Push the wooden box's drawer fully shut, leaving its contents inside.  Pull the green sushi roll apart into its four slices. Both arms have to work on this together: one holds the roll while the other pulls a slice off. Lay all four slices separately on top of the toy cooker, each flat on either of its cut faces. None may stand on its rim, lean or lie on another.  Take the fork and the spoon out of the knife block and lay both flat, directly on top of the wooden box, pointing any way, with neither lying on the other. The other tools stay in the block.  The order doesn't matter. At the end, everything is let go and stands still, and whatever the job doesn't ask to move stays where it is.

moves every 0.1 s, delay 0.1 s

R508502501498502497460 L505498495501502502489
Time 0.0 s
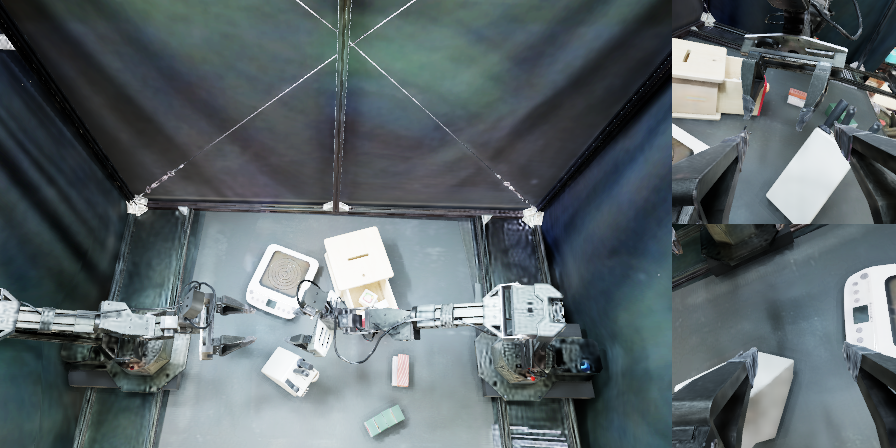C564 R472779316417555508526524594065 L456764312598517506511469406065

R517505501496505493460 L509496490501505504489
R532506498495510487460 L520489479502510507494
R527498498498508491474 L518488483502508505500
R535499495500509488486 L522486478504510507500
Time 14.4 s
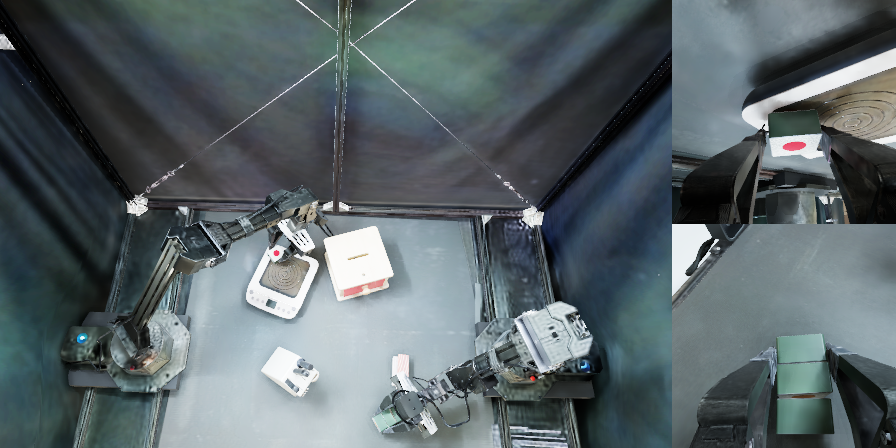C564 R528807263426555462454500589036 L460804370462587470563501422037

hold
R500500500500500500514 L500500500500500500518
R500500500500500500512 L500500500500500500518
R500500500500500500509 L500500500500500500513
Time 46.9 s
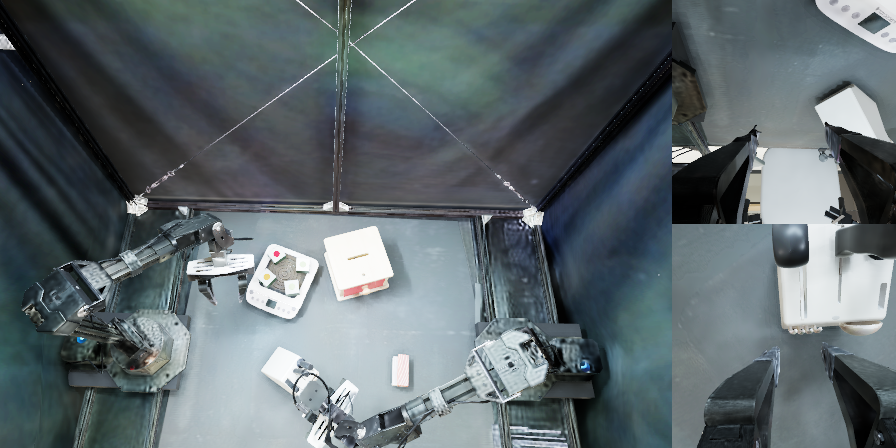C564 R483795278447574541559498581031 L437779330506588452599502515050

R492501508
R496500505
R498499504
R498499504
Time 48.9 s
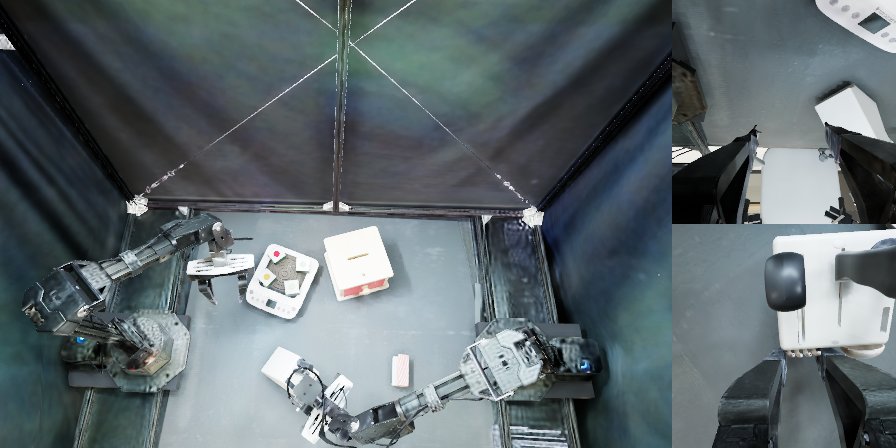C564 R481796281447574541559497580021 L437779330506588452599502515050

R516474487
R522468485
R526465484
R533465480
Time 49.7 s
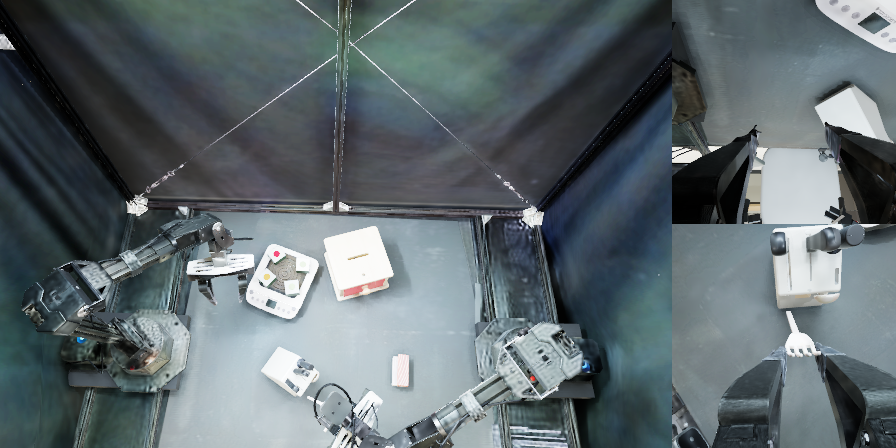C564 R496777270448573544561496579021 L437779330506588452599502515050

R538490542514519497490
R534487566519521500490
R529486579522522502490
R524485587523522504490
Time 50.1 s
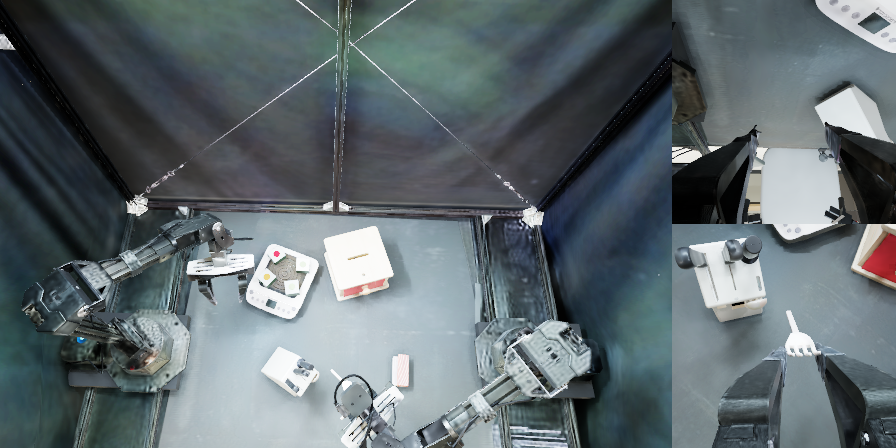C564 R508774284461565566577483562021 L437779330506588452599502515050

R521486587522522505490
R520487586521521507490
R519489586521520508490
R519494586519518509490
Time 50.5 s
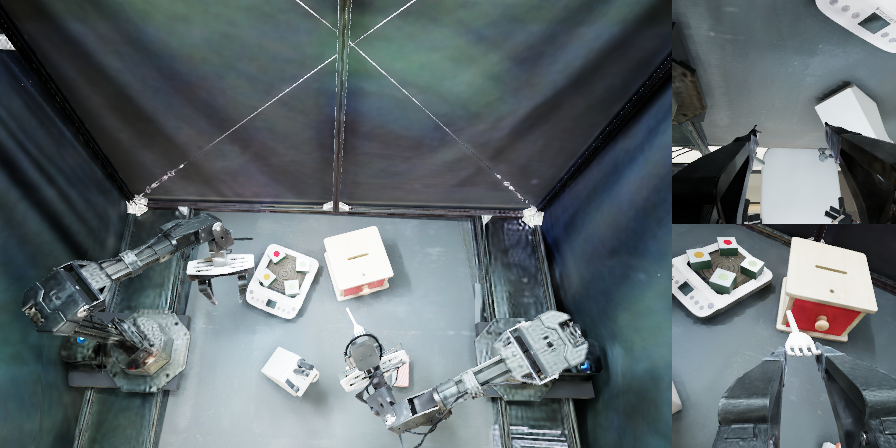C564 R514769314477543588591477534021 L437779330506588452599502515050

R520500585518517509490
R519508581517515508490
R518513576516514508490
R516518560513510509490
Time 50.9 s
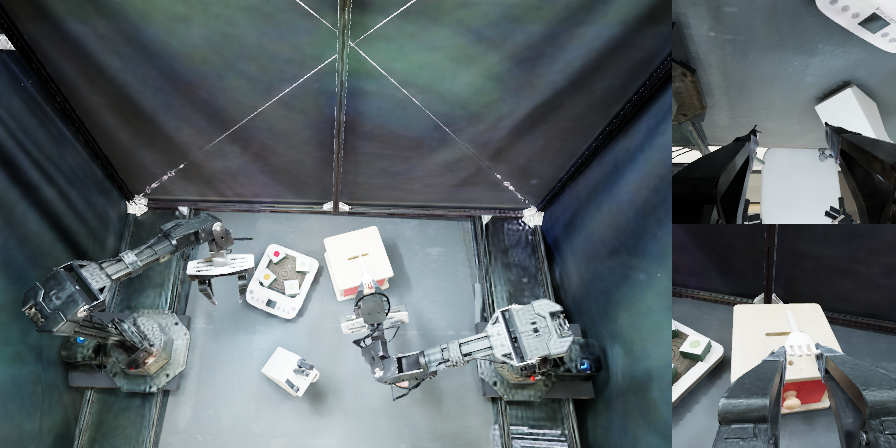C564 R519767344492522597599487511021 L437779330506588452599502515050

R514522546512507509490
R509527524509503505490
R506532509506500502490
R504528501503499500490
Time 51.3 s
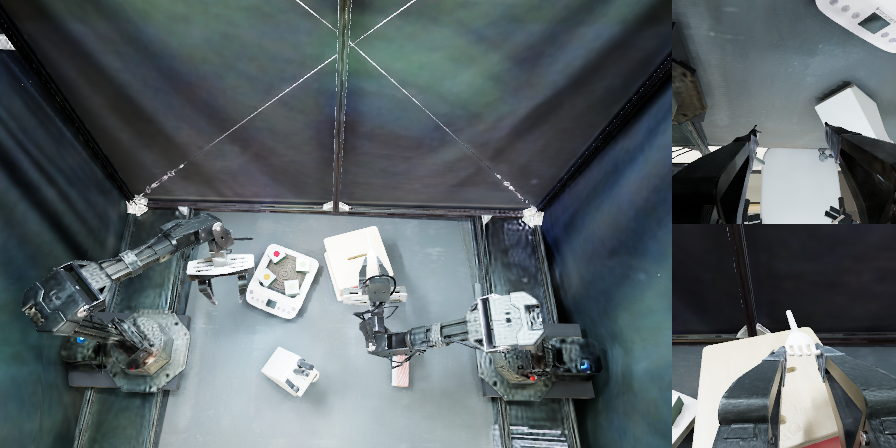C564 R522774359499510600600499501021 L437779330506588452599502515050

R505524500
R505515499
R505510499
R505506499
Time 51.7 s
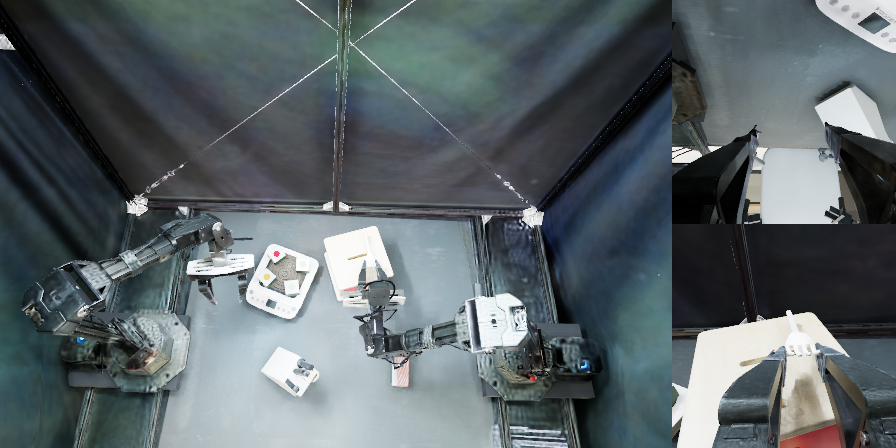C564 R522780359498508600600500502021 L437779330506588452599502515050

R505505499
R505505499
R505505499
R504504499
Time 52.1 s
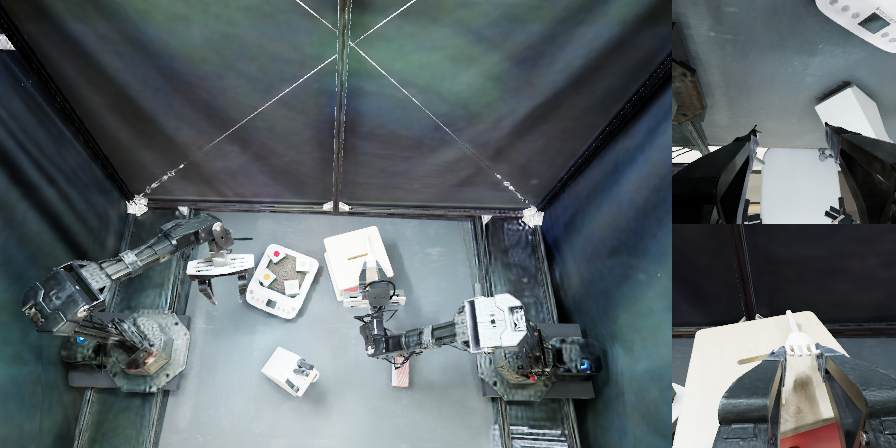C564 R523780359498508600600499502021 L437779330506588452599502515050

R502502499
hold
hold
hold
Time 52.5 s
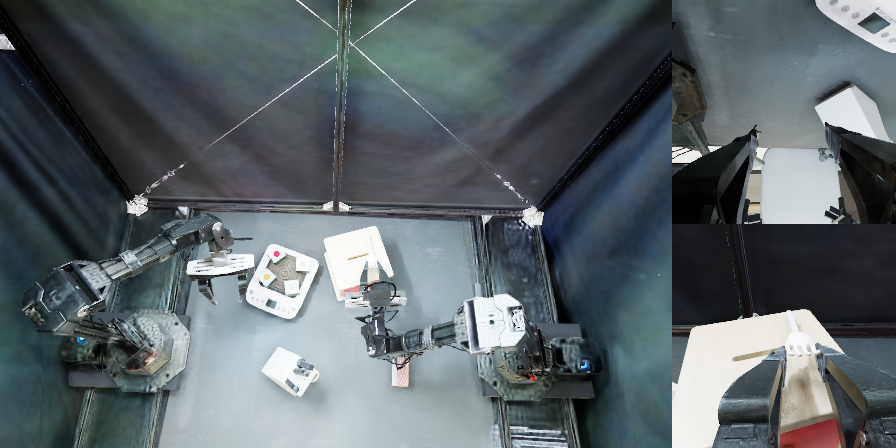C564 R524781359498508600600498502021 L437779330506588452599502515050

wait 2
R500500500500500500520
R500500500500500500520
R500500500500500500514
hold
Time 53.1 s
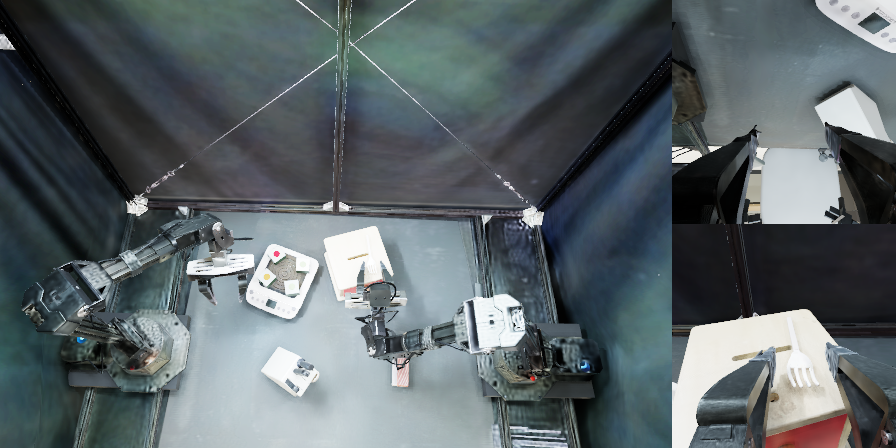C564 R524781359498508600600498502038 L437779330506588452599502515050

hold
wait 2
R500492500
R500483500
R499473498497499497500
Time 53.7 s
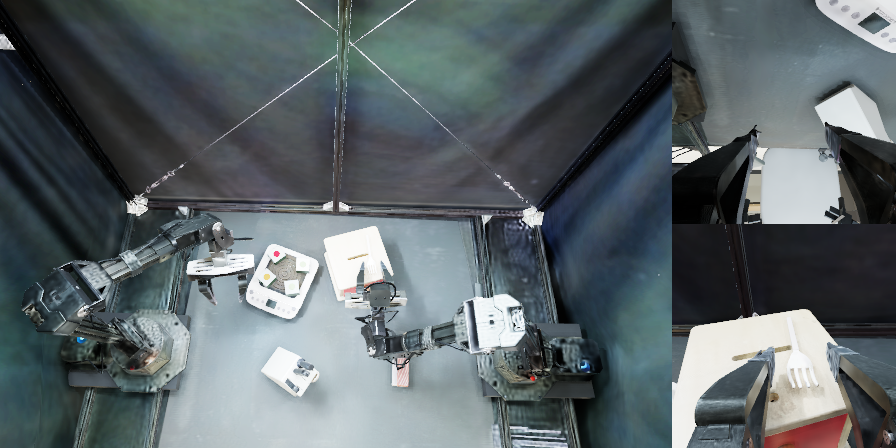C564 R524781359498508600600497502038 L437779330506588452599502515050

R498466496495497496500
R491476479489492493500
R485488463485487490500
R476501442482481489500
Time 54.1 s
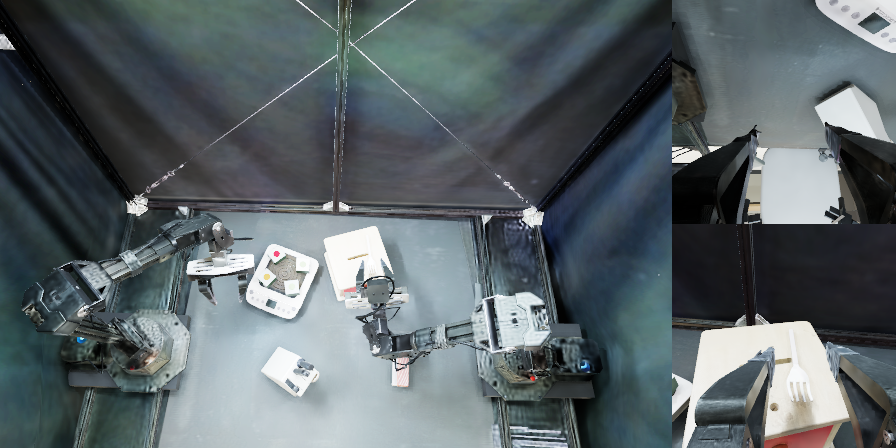C564 R522773355494516599599488508038 L437779330506588452599502515050

R471510429480477489500
R470514423479476490500
R468514421478476492500
R467513420478476494500
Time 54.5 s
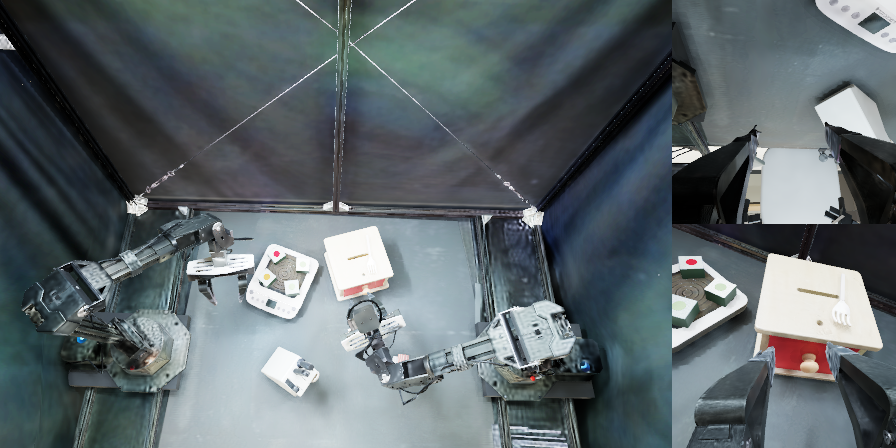C564 R513779331474541587589476538038 L437779330506588452599502515050

R466513419477476496500
R466511422478477498500
R466510425478478499500
R469508437481482501500
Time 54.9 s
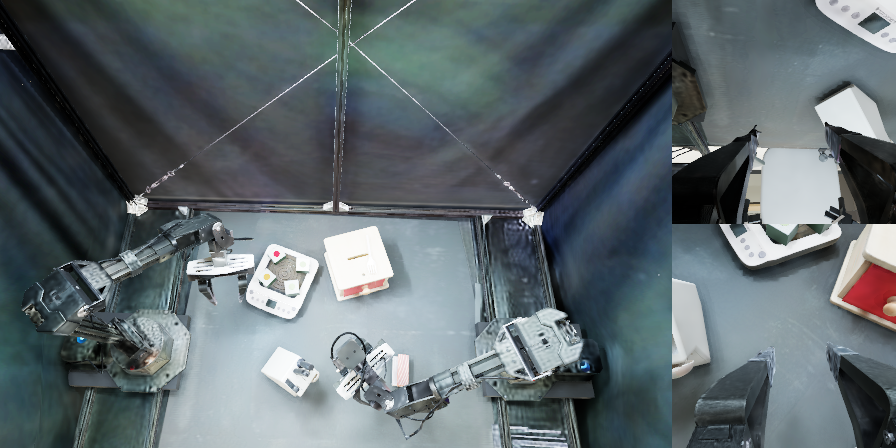C564 R504787304457564564573483567038 L437779330506588452599502515050

R472508446484486501500
R477504461488490501500
R482502471491493502500
R487498483495496502500
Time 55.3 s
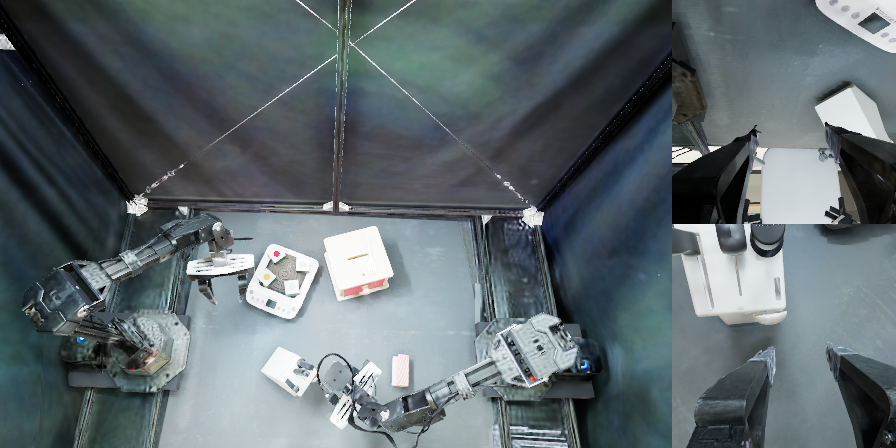C564 R497791288450574545561494579038 L437779330506588452599502515050

R491496490497497502500
R493494494498498502500
R493493495
R494493496
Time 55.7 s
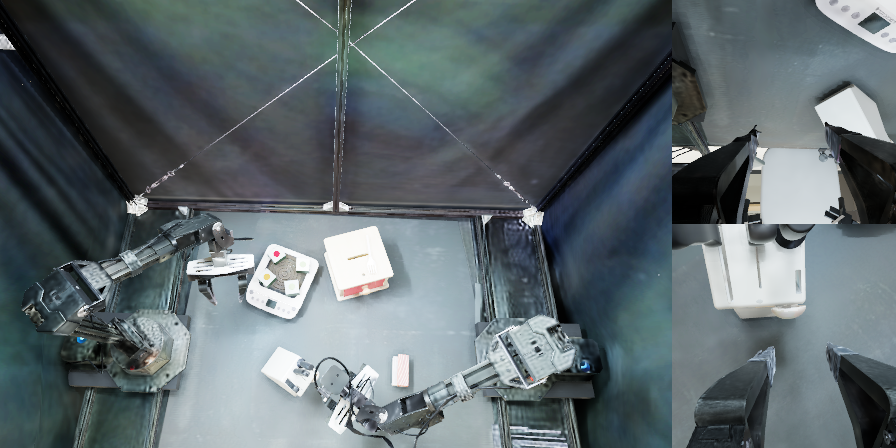C564 R496792285448575542560496580038 L437779330506588452599502515050

R494493496
R495494497
R497495499
R498496499
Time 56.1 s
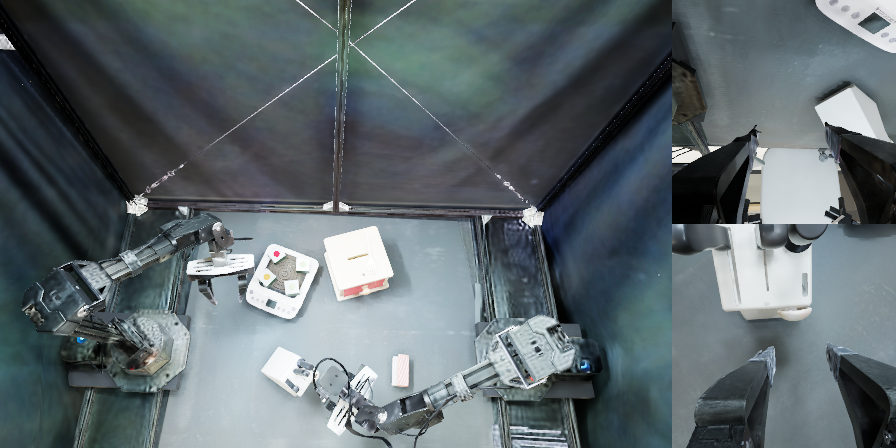C564 R494791284447575541559497581038 L437779330506588452599502515050

R498497500
R499498500
hold
hold
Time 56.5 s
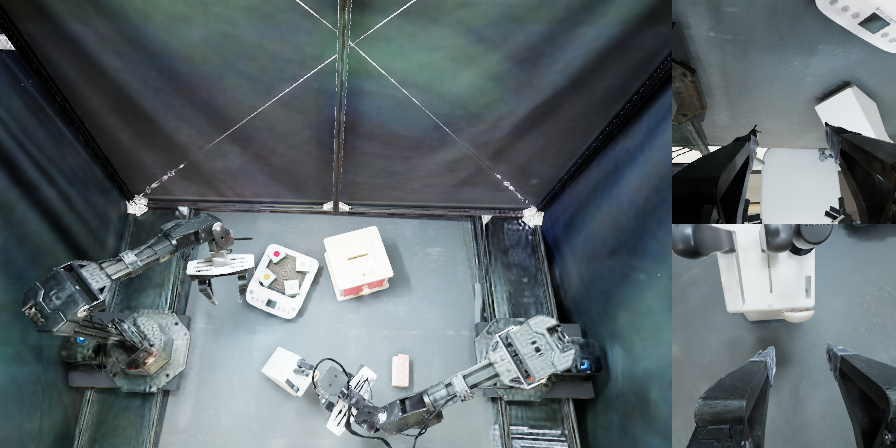C564 R494791284447574541559498581038 L437779330506588452599502515050

hold
R494503505
R488508510
R485512513
R485515514
R487512511
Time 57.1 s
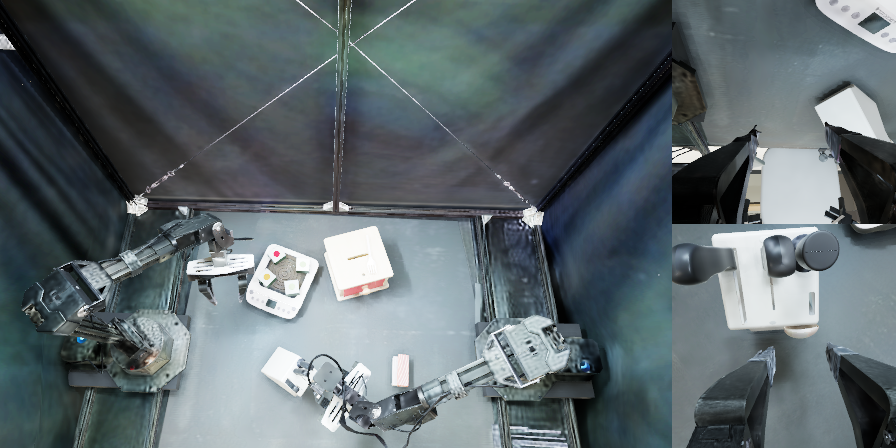C564 R490792286446574540559499581038 L437779330506588452599502515050

R489509510
R494507506
R498507504
R500506503
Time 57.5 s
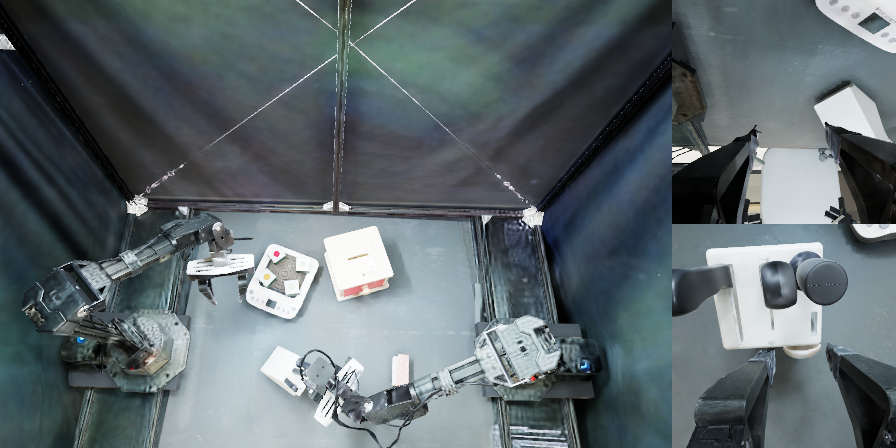C564 R487793288446574540558499581038 L437779330506588452599502515050

R500505503
R500505503
R500504502
R500502501
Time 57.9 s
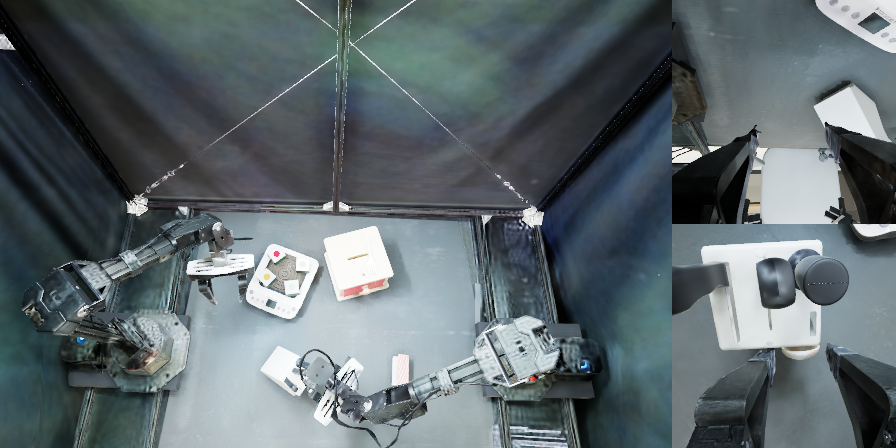C564 R487794289446574540559499581038 L437779330506588452599502515050

hold
hold
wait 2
R500500500500500500477
R500500499500500500477
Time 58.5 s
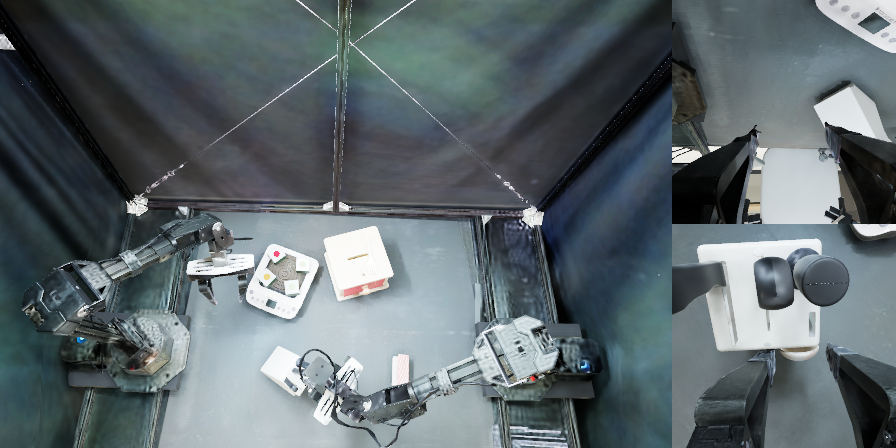C564 R487795289447574540559498581034 L437779330506588452599502515050

R500500500500500500486
R500500499500500500489
R500500500500500500490
R500500499500500500490
R504495497
R507490493
R512482489
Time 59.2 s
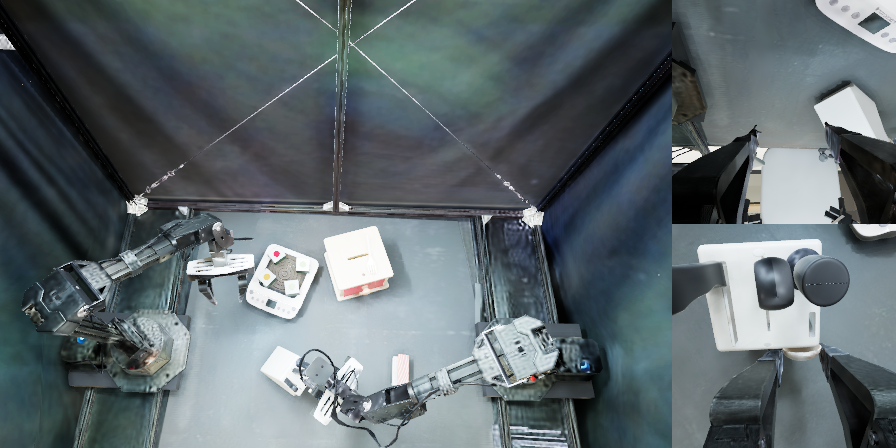C564 R487794289447574541559498581027 L437779330506588452599502515050

R515474486
R519466483
R523463483
R531465479
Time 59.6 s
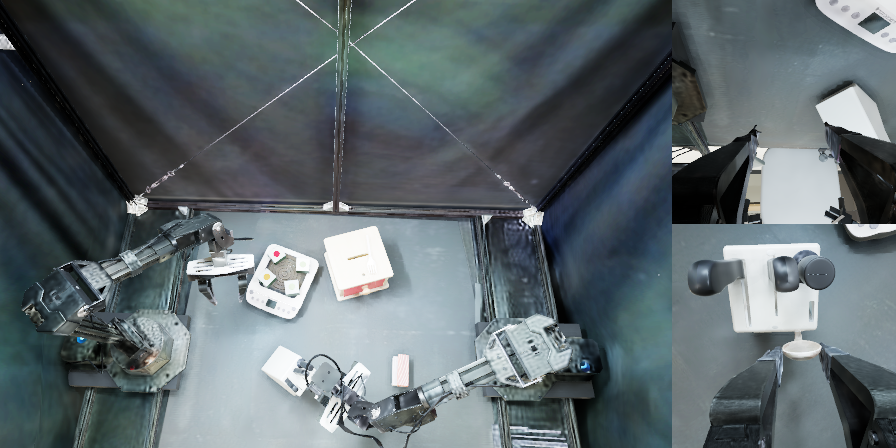C564 R491786285447574541559498581027 L437779330506588452599502515050

R537468475
R537477483502504499490
R534484493505509497490
R527487523511516498490
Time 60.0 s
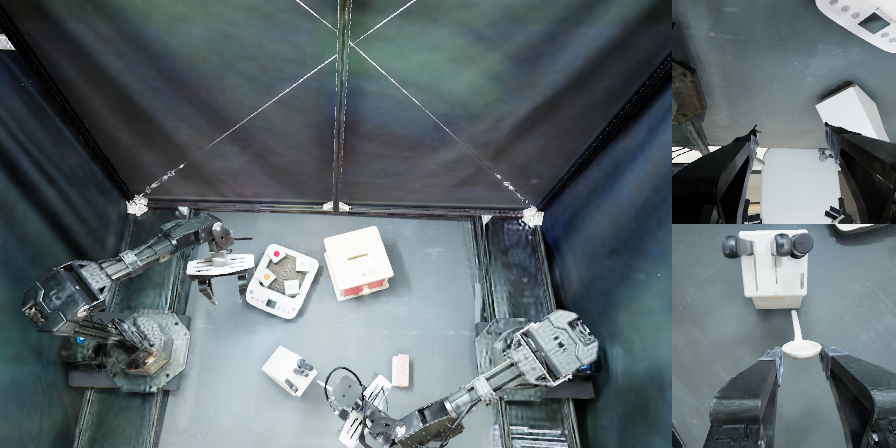C564 R502777278448574544561496579027 L437779330506588452599502515050

R521485546516520501490
R512481568521522505490
R507482582524523507490
R505486588524523508490
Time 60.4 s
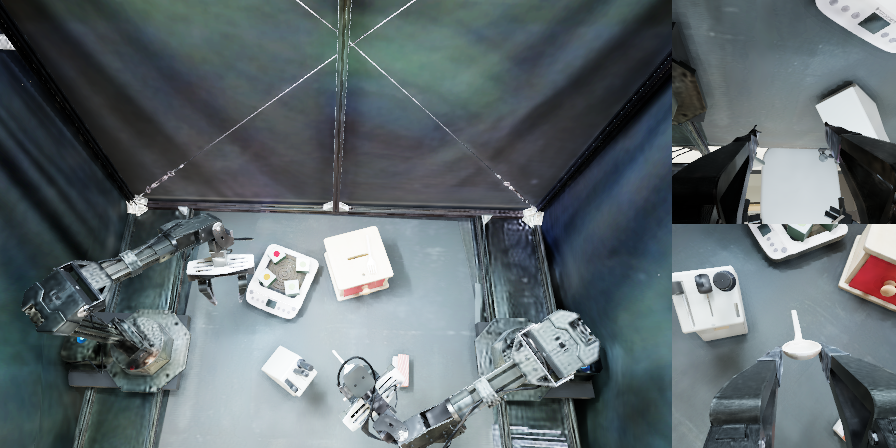C564 R507771293459562567577484561027 L437779330506588452599502515050

R504491589523522508490
R503496588522520509490
R502502588520519509490
R502508584518518510490
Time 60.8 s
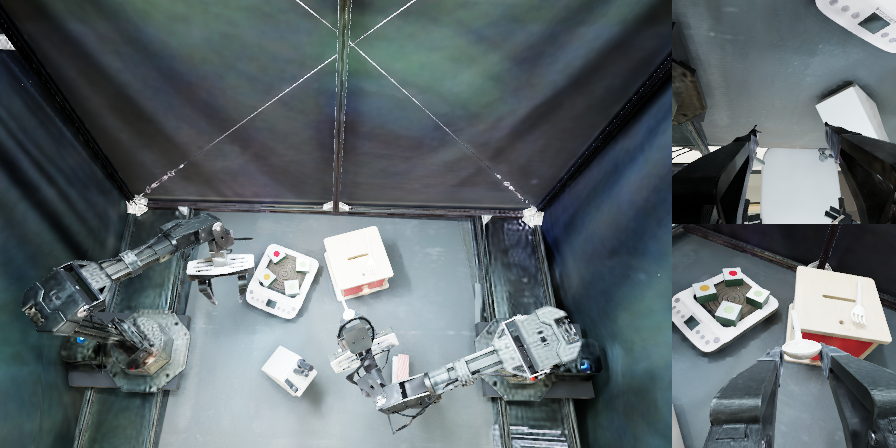C564 R507767324474537589592482534027 L437779330506588452599502515050

R503512579517516511490
R503516563515513511490
R502518549514510511490
R501522526510506508490
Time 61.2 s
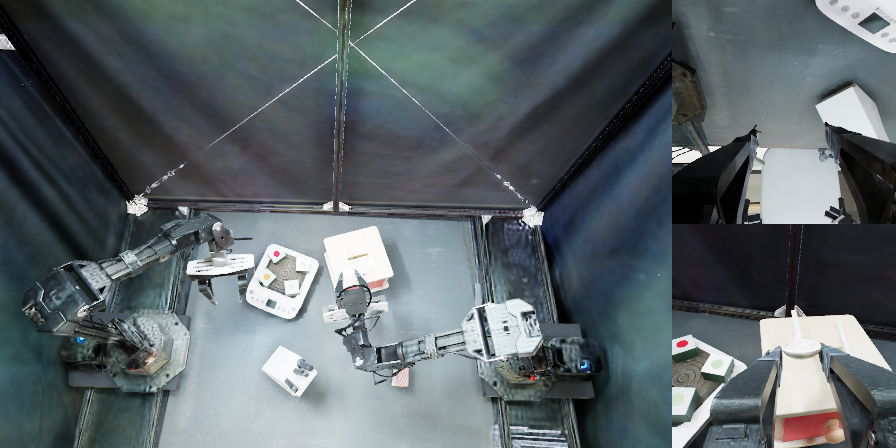C564 R508772350489516598599492513027 L437779330506588452599502515050

R501525510507503506490
R500521501504501503490
R501517500
R501508499
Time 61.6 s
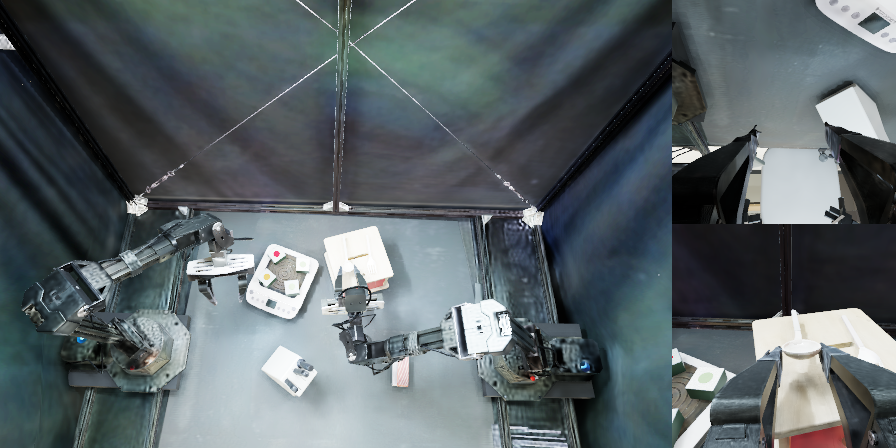C564 R508780355492509599600497509027 L437779330506588452599502515050

R501503499
hold
hold
hold
R501499499501500501514
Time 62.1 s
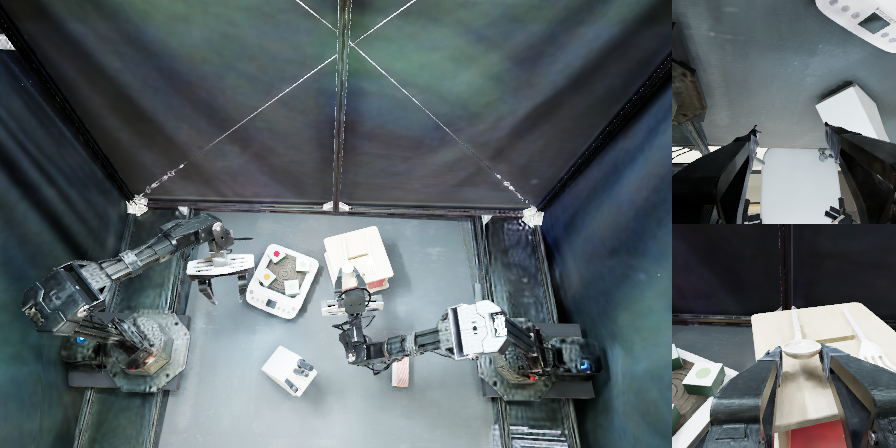C564 R508782355492508599600497509027 L437779330506588452599502515050

R501499499500500500512
R501500499500499500508
hold
hold
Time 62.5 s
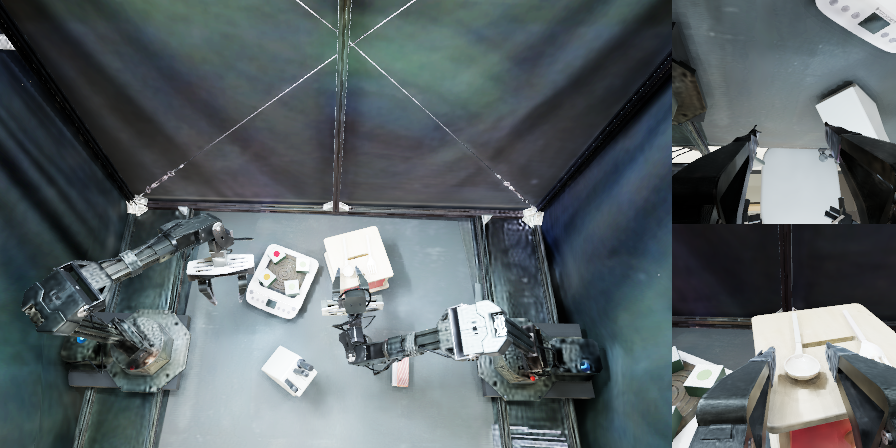C564 R508781355492508599600498509037 L437779330506588452599502515050

hold
R501492500
R501484500
R501472497
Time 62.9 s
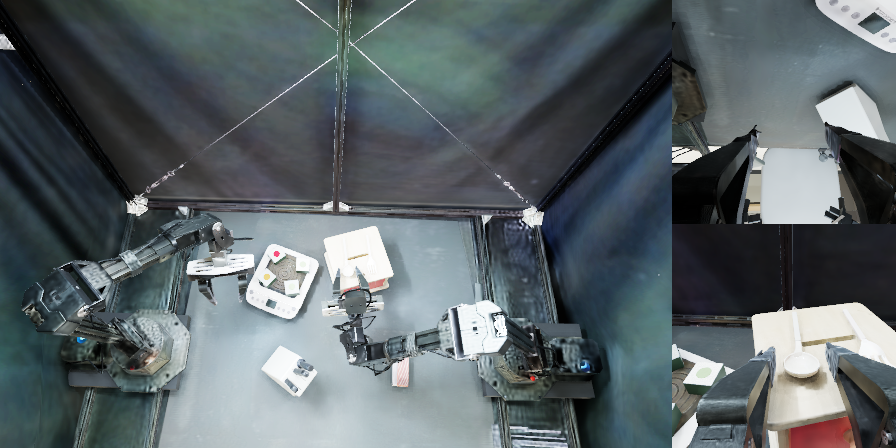C564 R508781354491508599600498509037 L437779330506588452599502515050

R501465494
R502463483
R503464474
R502471475
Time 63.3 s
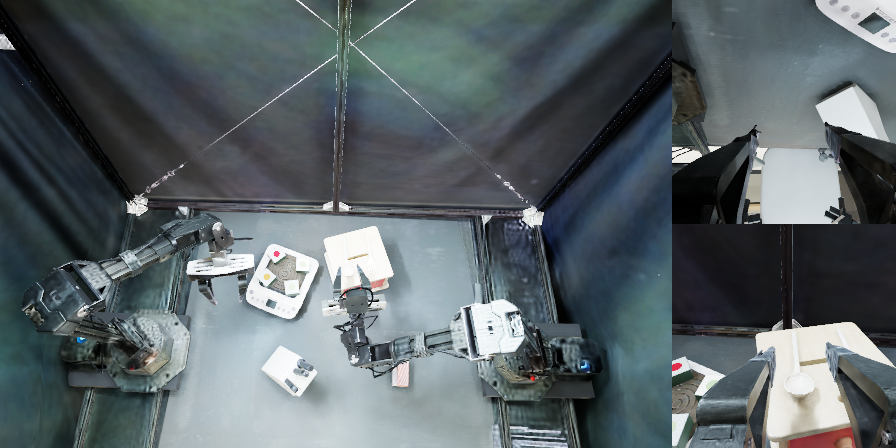C564 R508771351491508599599497509037 L437779330506588452599502515050

R501476480
R501484491
R500489497
R499492500
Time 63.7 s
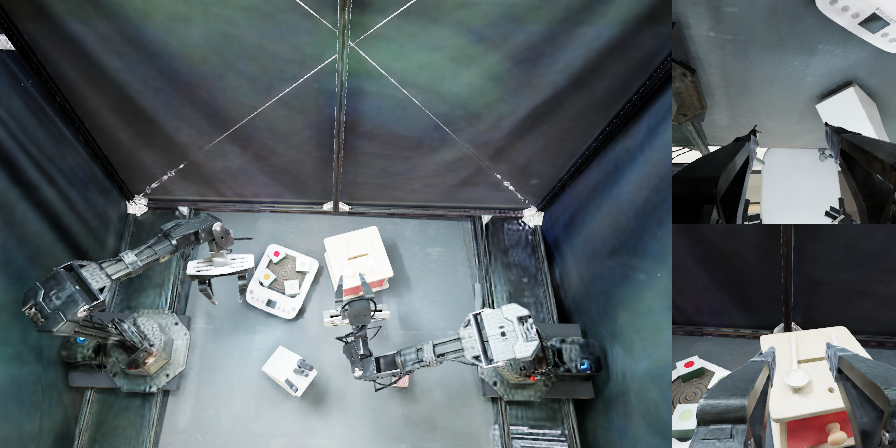C564 R509766345490508599599496510037 L437779330506588452599502515050

R499493501
R499493501
R499493501
R499494501
R500496501
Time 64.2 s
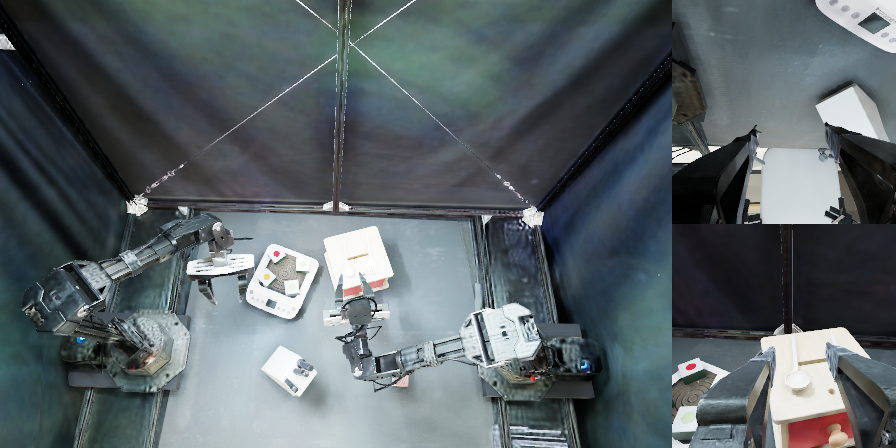C564 R509765344491508599600498510037 L437779330506588452599502515050

hold
hold
hold
hold
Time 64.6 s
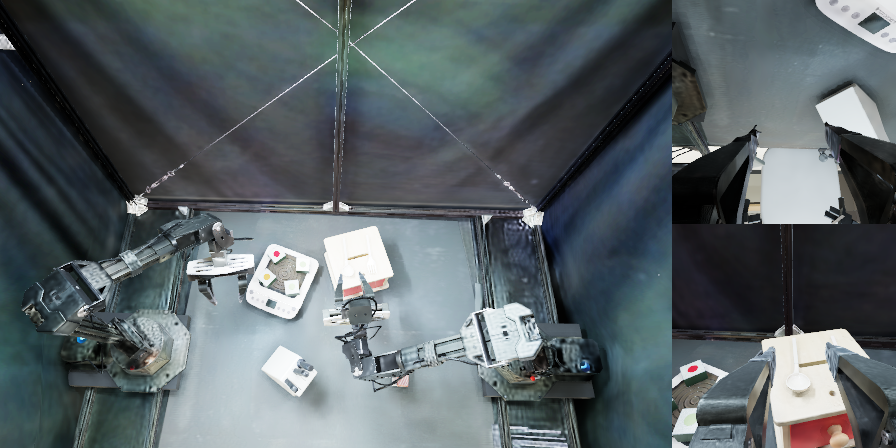C564 R509764344491508599600498510037 L437779330506588452599502515050

hold
hold
hold
hold
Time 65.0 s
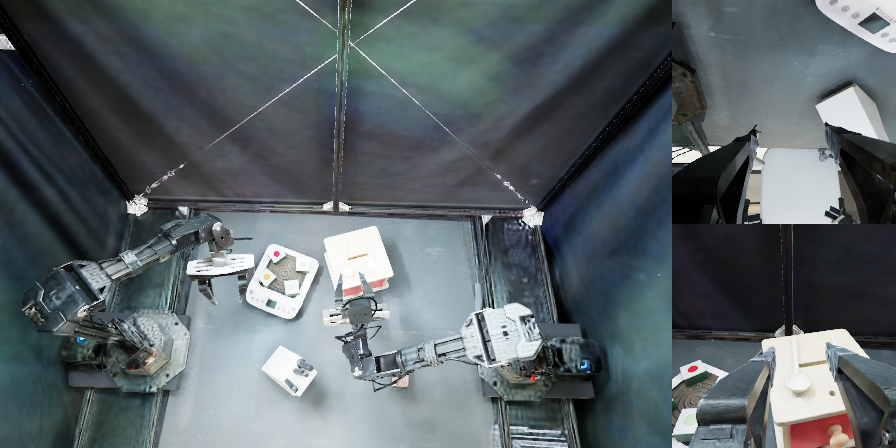C564 R509764344491508599600498510037 L437779330506588452599502515050

hold
hold
hold
hold
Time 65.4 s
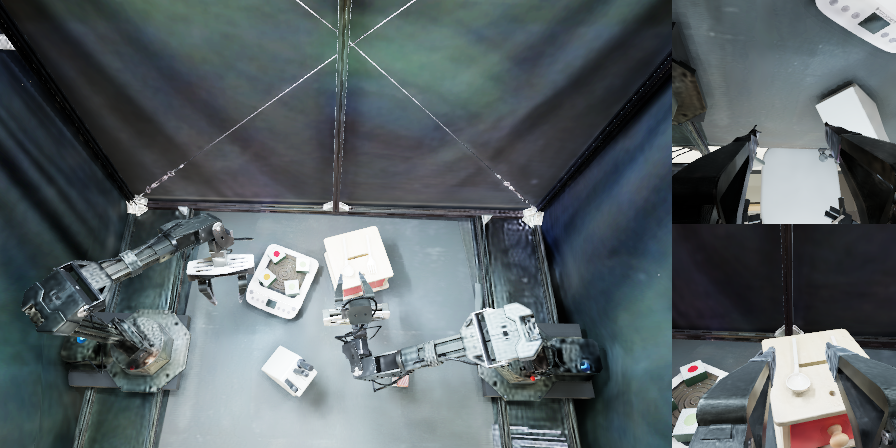C564 R509764344491508599600498510037 L437779330506588452599502515050

hold
hold
hold
hold
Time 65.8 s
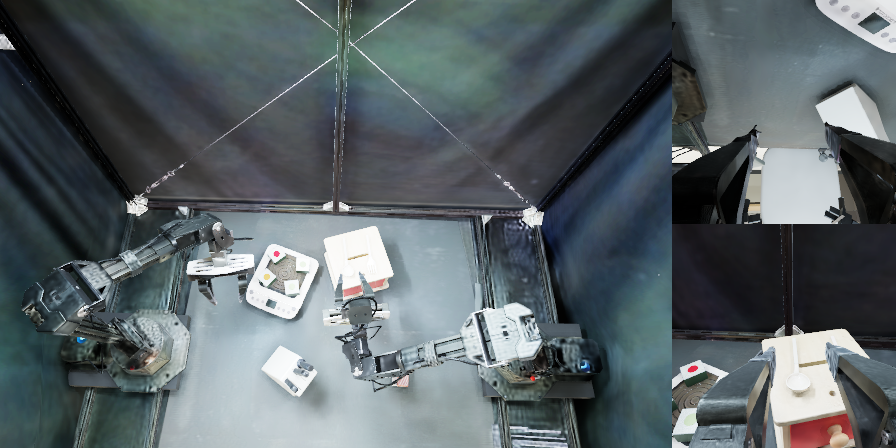C564 R509764344491508599600498510037 L437779330506588452599502515050

done
